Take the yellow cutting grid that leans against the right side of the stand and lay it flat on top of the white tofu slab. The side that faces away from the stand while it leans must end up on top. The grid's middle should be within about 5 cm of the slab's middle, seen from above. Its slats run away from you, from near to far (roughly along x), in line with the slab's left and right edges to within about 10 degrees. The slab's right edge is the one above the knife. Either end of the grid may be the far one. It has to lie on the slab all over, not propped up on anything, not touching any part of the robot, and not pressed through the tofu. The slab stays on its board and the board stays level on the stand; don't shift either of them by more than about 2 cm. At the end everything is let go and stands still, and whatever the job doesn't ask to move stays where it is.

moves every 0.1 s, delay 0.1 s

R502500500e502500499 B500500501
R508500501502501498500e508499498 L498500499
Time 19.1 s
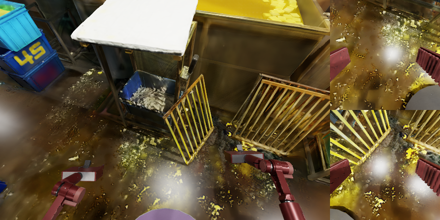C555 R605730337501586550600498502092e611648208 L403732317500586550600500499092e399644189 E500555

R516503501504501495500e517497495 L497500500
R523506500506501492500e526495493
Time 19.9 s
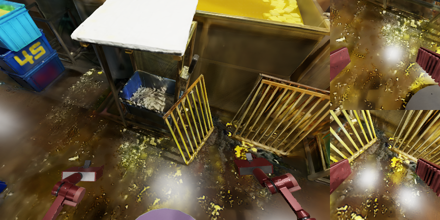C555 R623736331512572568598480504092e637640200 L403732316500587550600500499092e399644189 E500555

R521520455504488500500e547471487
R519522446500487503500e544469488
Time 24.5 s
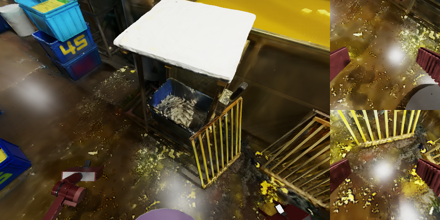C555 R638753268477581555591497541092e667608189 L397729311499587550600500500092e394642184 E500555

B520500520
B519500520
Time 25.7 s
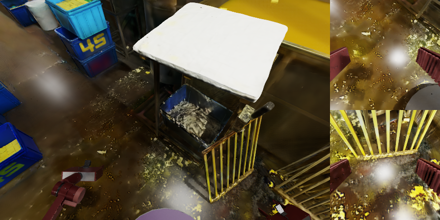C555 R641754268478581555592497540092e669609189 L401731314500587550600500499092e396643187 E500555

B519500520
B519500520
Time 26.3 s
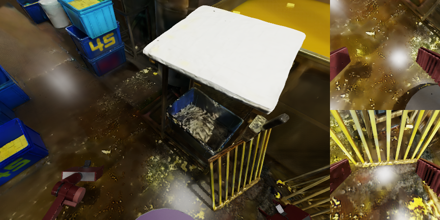C555 R641753268478581555592497540092e669609189 L401730315500587550600500499092e396643188 E500555

B520500520
B520500520
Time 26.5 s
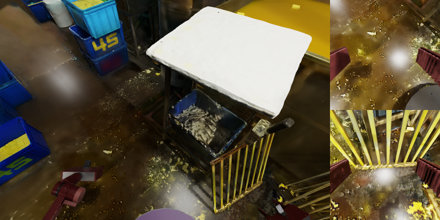C555 R641756264478581555592497540092e669612184 L401733310500587550600500499092e396645183 E500555

B520499520
B520499520
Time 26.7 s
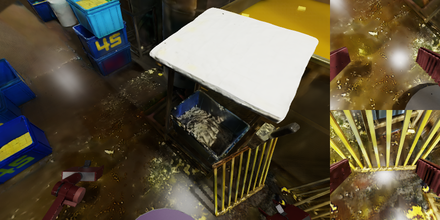C555 R640755268478581555591497541092e669611189 L400732313500587550600500500092e396645186 E500555

B520499520
B519500519
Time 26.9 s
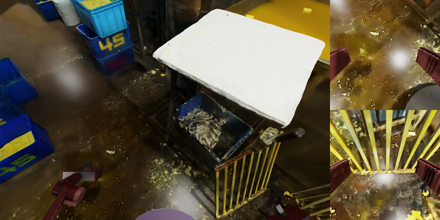C555 R636754267478581555591497540092e665609188 L396730313500587550600500499092e392643186 E500555

B519500519
B519500520
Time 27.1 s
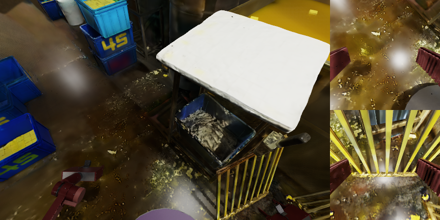C555 R640753269478581555591497541092e669609190 L399730313500587550600500500092e396642186 E500555

B520500520
B515500514
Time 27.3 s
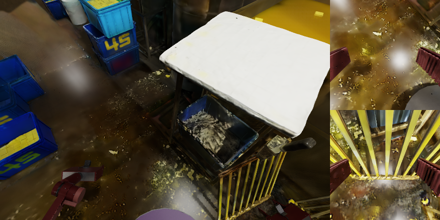C554 R638752268478581555592497540092e666608189 L397729315500587550600500499092e393641187 E500555

B510500509
B506500505
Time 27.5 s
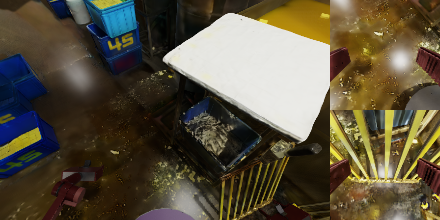C555 R639754267478581555592497540092e667609187 L399731313500587550600500499092e394643186 E500555

hold
hold
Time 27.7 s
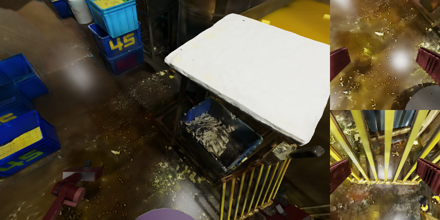C554 R639752270478581555591497541092e667608191 L398729314500587550600500500092e394641187 E500555

hold
hold
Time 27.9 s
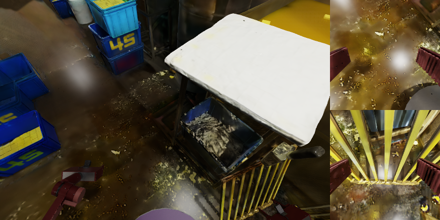C554 R639752270478581555591497541092e667608191 L398729314500587550600500500092e394641187 E500555

E296481
E296481
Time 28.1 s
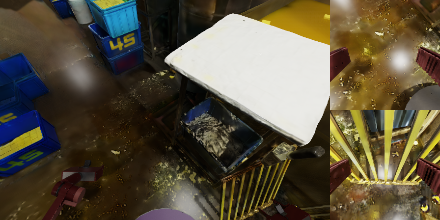C554 R639752270478581555591497541092e667608191 L398729314500587550600500500092e394641187 E494554

E339493
E408499
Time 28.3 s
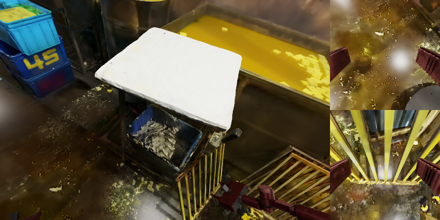C549 R622754313460581543571497571092e678609250 L382730269482587547593500536092e424643149 E473551

E474499
hold
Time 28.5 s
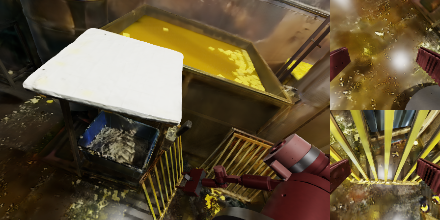C545 R594761345449581530548497588092e666616300 L377737234469587540579500561092e451650131 E459551

hold
R498504502500500500460
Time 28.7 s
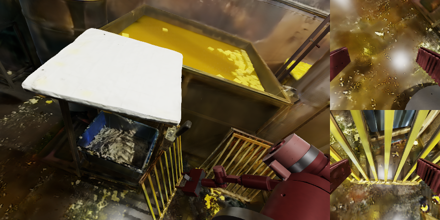C545 R594761345449581530547497588092e665616300 L377738233469587539579500561092e452650130 E459551

R496508503500500500460
R491516507500500500475
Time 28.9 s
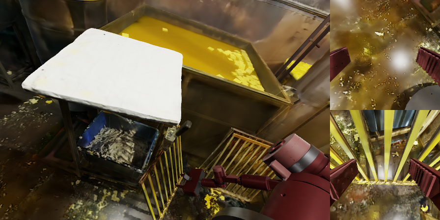C545 R594761346449581530547497588064e664617301 L377738233469587539579500561092e452650130 E459551

R489523510500500500490
R485529513500501500495
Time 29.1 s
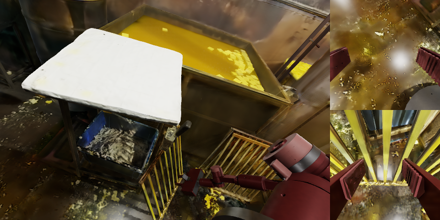C545 R592766348449581530548497588050e661621301 L377738233469587539579500561092e452650130 E459551

R484533515
R482530513
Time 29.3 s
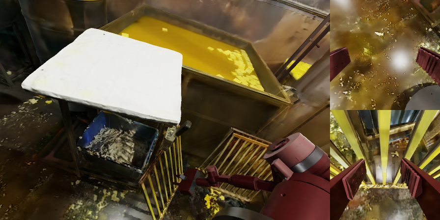C545 R591770350450581530548497588048e657625302 L377738233469587539579500561092e452650130 E459551

R483526510
R485520508
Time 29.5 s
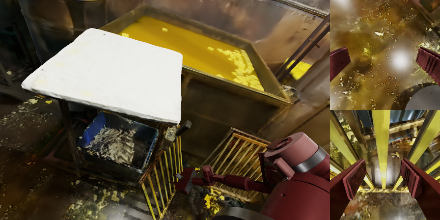C545 R586778353450581531549497587047e649632302 L377738233469587539579500561092e452650130 E459551

R487516506
R492511504
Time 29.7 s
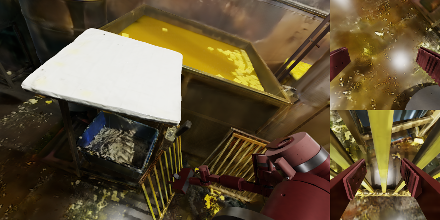C545 R584782354450581531549497587047e644636302 L377738233469587539579500561092e452650130 E459551

R494507502
R497503501
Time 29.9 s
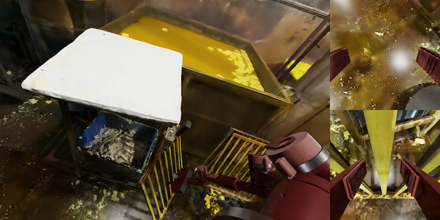C545 R582785355450581531549497587047e640638302 L377738233469587539579500561092e452650130 E459551

hold
hold
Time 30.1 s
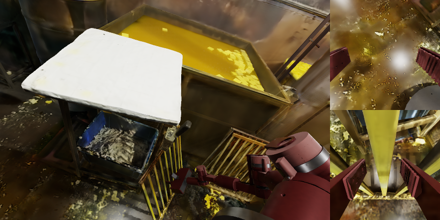C545 R582785356450581531549497587047e640639302 L377738233469587539579500561092e452650130 E459551

hold
R500500501500500499460
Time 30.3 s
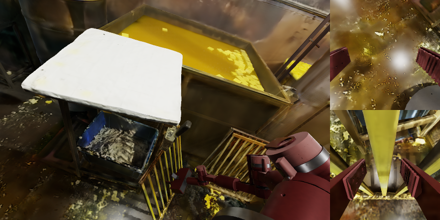C545 R582785356450581531549497587047e640639302 L377738233469587539579500561092e452650130 E459551

R500500501500501499460
R501500500501501500475
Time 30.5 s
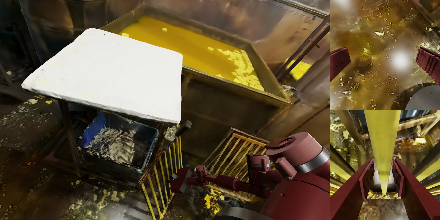C545 R582785355450581530548497587021e640639302 L377738233469587539579500561092e452650130 E459551

R500500500500500500485
R499500501500500500485
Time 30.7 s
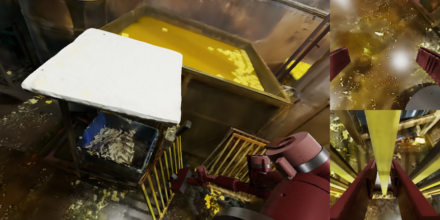C545 R582785355450581531549497587017e640639302 L377738233469587539579500561092e452650130 E459551

R500500501501500500485
R504498497
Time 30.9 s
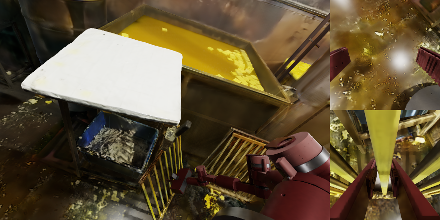C545 R582786355450581531549497587017e639639302 L377738233469587539579500561092e452650130 E459551

R507495496
R515490492
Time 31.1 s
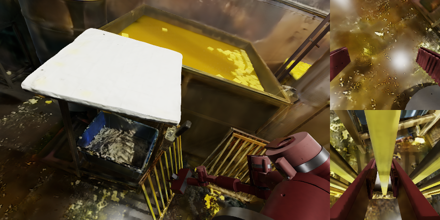C545 R583785355450581531549496587017e641638302 L377738233469587539579500561092e452650130 E459551

R522485488
R527483485
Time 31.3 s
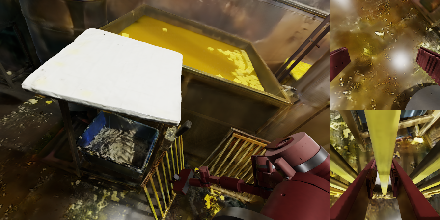C545 R587783353451581531548496588017e645636300 L377738233469587539579500561092e452650130 E459551

R529481485
R522486489
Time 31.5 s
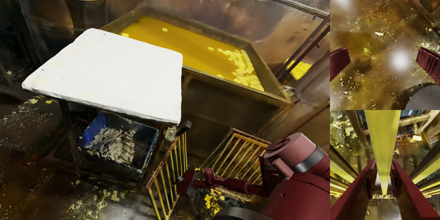C545 R592779350451581531548496588017e651632298 L377738233469587539579500561092e452650130 E459551

R513492493
R505496497
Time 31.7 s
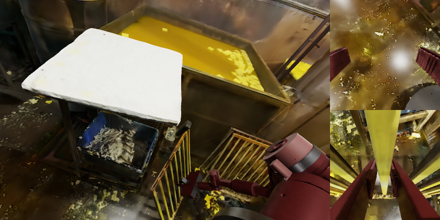C545 R597777347451582531548496587017e655629296 L377738233469587539579500561092e452650130 E459551

R502499501
hold
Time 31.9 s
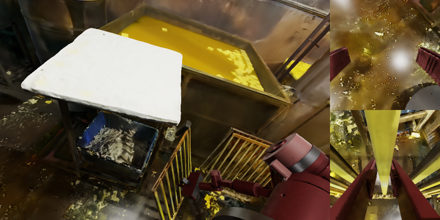C545 R598776346451582531548496588017e656629296 L377738233469587539579500561092e452650130 E459551

hold
hold
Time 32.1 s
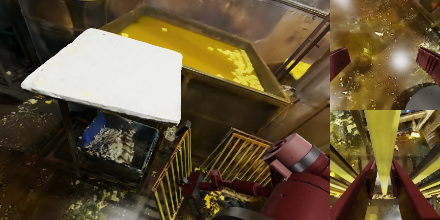C545 R598776346451582531548496587017e656629296 L377738233469587539579500561092e452650130 E459551

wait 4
R507500498499499500490
R514500497498497500490
R526496496497493501490
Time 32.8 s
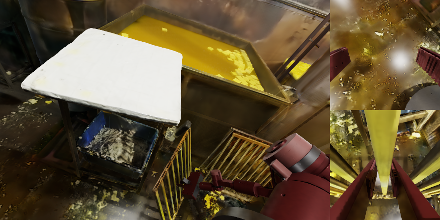C545 R599776346450581529547497588017e656628296 L377738233469587539579500561092e452650130 E459551

R536491495497491501490
R541475496496489501490
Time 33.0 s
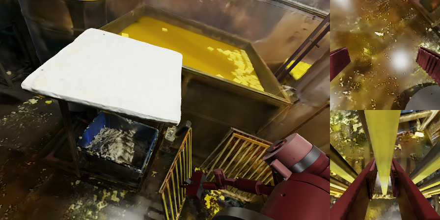C545 R604774344447581524542500591017e658626298 L377738233469587539579500561092e452650130 E459551

R540461497496487502490
R533450500496488502490
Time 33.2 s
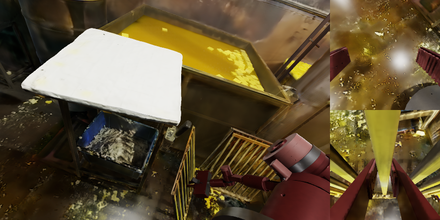C545 R611771344446582519536502593017e661622300 L377738233469587539579500561092e452650130 E459551

R525444502497490502490
R517441504497492501490
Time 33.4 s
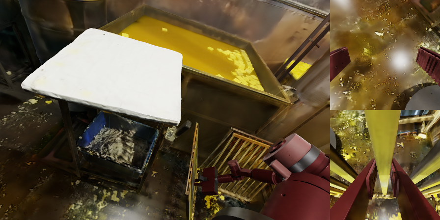C545 R619757344442581510526506596017e668610304 L377738233469587539579500561092e452650130 E459551

R513439505497492500490
R509438506497493500490
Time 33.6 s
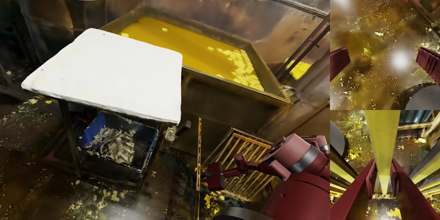C545 R622745345441581505521509597017e674598307 L377738233469587539579500561092e452650130 E459551

R508438507498494499490
R504438507499495498490
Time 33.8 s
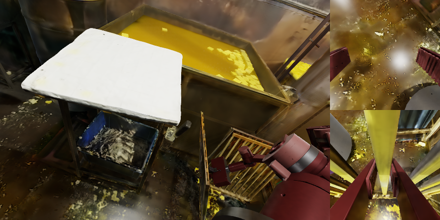C545 R623732346441581501516511598017e677586310 L377738233469587539579500561092e452650130 E459551

R502438506499495498490
R500438506498495498490
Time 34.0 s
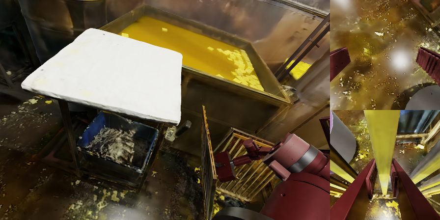C545 R624719347442581498513512598017e679573312 L377738233469587539579500561092e452650130 E459551

R499441507498496497490
R496439507499495496490
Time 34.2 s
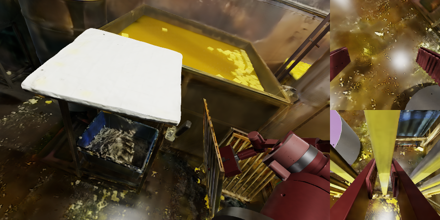C545 R623706348443582494510514599017e680561314 L377738233469587539579500561092e452650130 E459551

R494438507500495496490
R492438506500496496490
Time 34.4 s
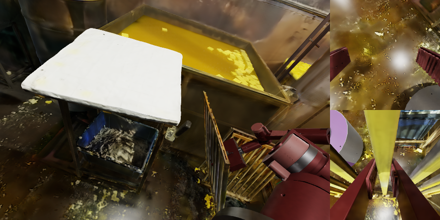C545 R622696349445583492508514599017e679552314 L377738233469587539579500561092e452650130 E459551

R491439506500497496490
R488442506500497495490
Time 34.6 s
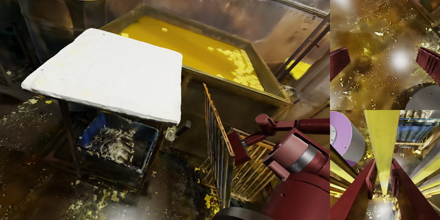C545 R621683351447585491505514599017e677540314 L377738233469587539579500561092e452650130 E459551

R486440505500496495490e475440499
R485442504501496495490
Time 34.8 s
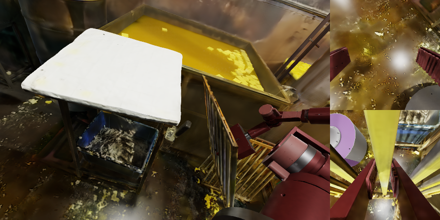C545 R617667352451587489503515599017e672524314 L377738233469587539579500561092e452650130 E459551

R483441504501497494490
R480442503501497493490
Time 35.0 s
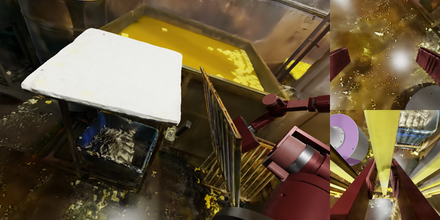C545 R613655352455588488501515599017e666512313 L377738233469587539579500561092e452650130 E459551

R478443503502496493490
R475444503503496493490
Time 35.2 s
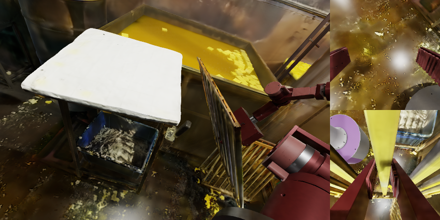C545 R609642353459591487500514599017e659501310 L377738233469587539579500561092e452650130 E459551

R474444502503496493490
R472445502503496493490
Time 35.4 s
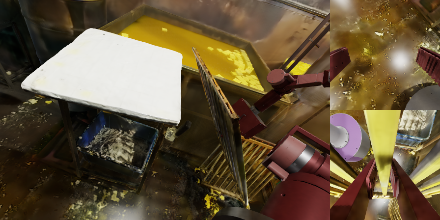C545 R605634353463592488499513599017e654493307 L377738233469587539579500561092e452650130 E459551

R471449501504496492490e456462476
R468449501505495491490e452464473
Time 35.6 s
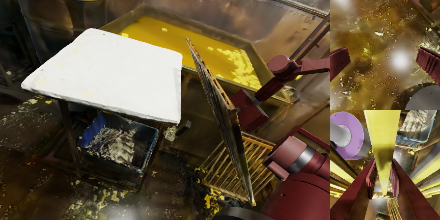C545 R599622352468594487496512599017e646485302 L377738233469587539579500561092e452650130 E459551

R467449501505494491490
R464451501506494491490
